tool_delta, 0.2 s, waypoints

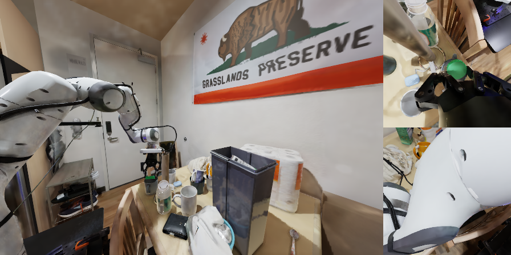R -277 421 675, 5 87 -48, -99 -2 -14, 60. Camera 530, 0 12 99, 100 0 0

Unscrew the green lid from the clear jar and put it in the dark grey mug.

R492496504503497501460
